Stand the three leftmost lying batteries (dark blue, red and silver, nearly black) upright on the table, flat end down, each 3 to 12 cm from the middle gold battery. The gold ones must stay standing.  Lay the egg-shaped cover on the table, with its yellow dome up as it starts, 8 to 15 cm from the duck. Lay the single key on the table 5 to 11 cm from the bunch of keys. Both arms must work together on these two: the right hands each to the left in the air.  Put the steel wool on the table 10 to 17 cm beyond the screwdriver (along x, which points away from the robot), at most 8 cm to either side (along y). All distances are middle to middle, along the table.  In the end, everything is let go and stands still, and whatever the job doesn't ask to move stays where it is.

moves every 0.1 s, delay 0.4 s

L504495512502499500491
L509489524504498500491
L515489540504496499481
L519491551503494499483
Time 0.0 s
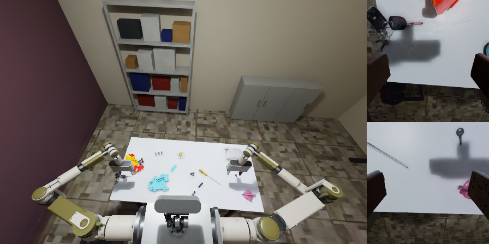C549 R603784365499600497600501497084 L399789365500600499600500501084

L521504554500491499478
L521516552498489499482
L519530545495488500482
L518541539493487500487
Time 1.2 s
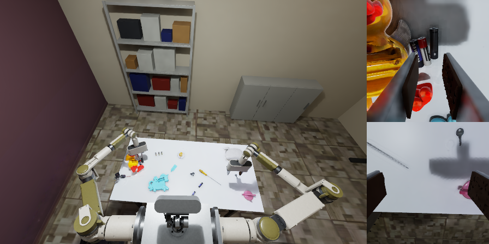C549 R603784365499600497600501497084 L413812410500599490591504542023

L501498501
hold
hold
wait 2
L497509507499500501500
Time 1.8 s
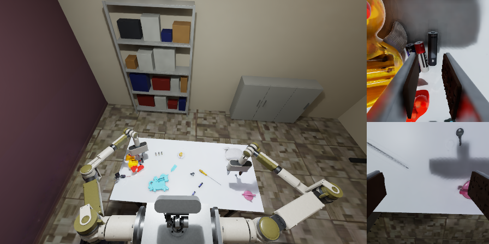C549 R603784365499600497600501497084 L413815411500599489590505543023

L494519514
L496522513499499501500
L498521509
L499518504
L500516500
L501509499
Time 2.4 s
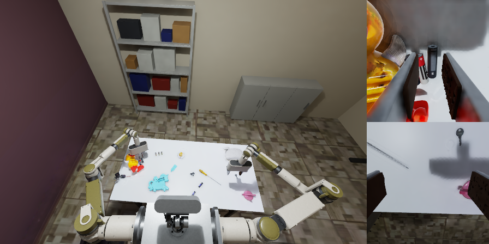C549 R603784365499600497600501497084 L412819415499599488590507544023

L500503499
hold
hold
hold
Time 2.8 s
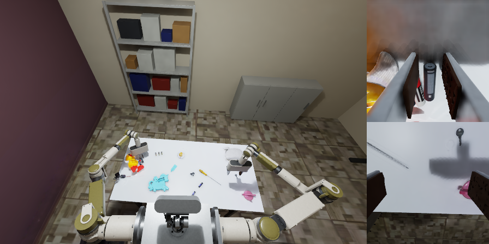C549 R603784365499600497600501497084 L411826416498599487589507545023

L500501500
L500502500
L500500500
hold
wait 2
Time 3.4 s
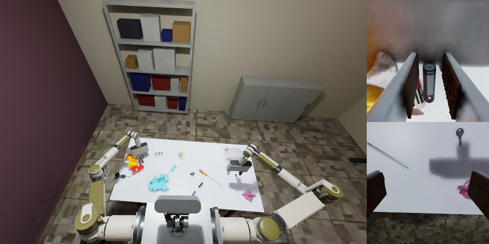C549 R603784365499600497600501497084 L411827416498599487589507544023

L500500500500500500486
L500500500500500500486
L500500500500500500495
hold
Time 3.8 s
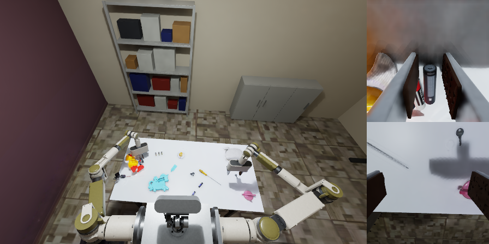C549 R603784365499600497600501497084 L411827416498599487589507544023

hold
L500488502500500500504
L500476503
L501471505
L500472505
L500483503
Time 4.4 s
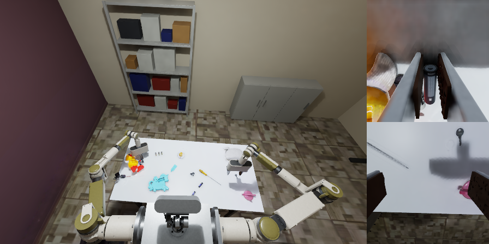C549 R603784365499600497600501497084 L411827416498599487589507544013

L500495501
hold
hold
L513494500506491496500
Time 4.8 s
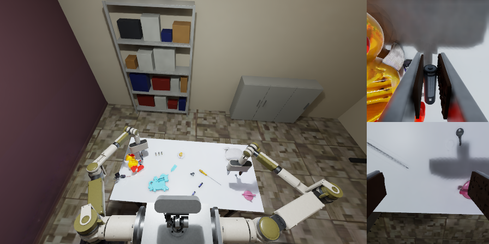C549 R603784365499600497600501497084 L412816418498599487590507544013

L527488500511483492500
L530485499512470487500
L532484499511459482500
L527487498506457479500
L524490498501457478500
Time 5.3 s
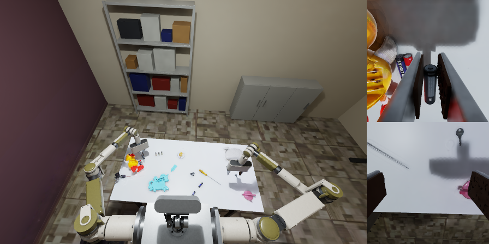C549 R603784365499600497600501497084 L415815418501600491587503550013

L520492499497456477500
L520493498495457475500
L517495498492459474500
L517496498489461473500
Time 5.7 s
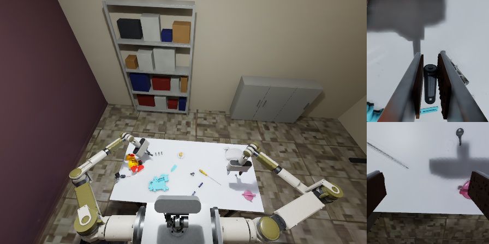C549 R603784365499600497600501497084 L430807419528595516535474590013

L515497499486462472500
L515498498485463471500
L515499498483464470500
L515499498482466469500
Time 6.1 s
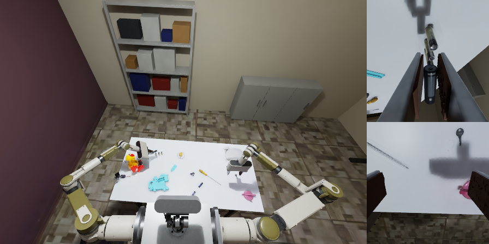C549 R603784365499600497600501497084 L440804419547582533463484592013

L514501498481467468500
L514502497480469468500
L514501498479470467500
L515503498479472466500
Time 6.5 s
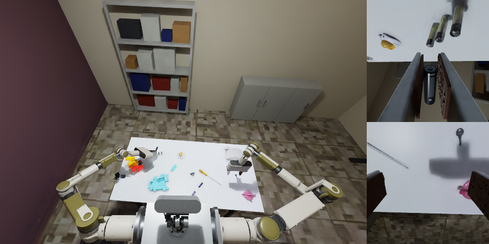C549 R603784365499600497600501497084 L447802419559567546422531555013

L515504498478473465500
L515504497477474464500
L514503498478476463500
L514503498478476461500
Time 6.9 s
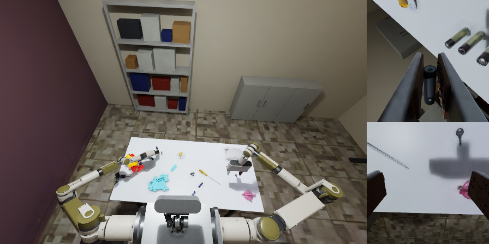C549 R603784365499600497600501497084 L452802419563553556433574507013

L515503498477476457500
L515505497478479460500
L514505498479480460500
L514505498480481459500
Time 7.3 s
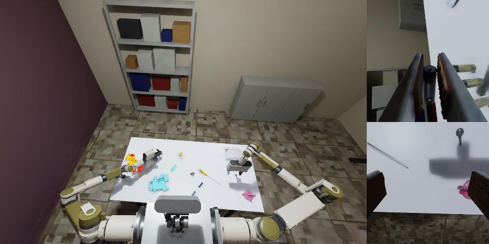C549 R603784365499600497600501497084 L458802420563537569495590456013

L513507498481481460500
L513510498481481459500
L510521498488489473500
L507530498495495488500
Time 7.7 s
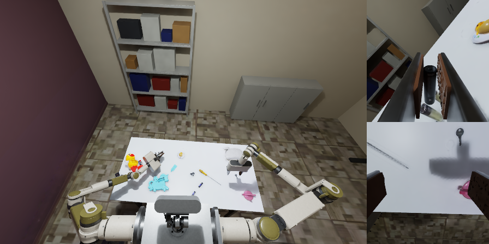C549 R603784365499600497600501497084 L463803420556523579562552441013

L503524499498498496500
L503516499
L501507500
L500502499
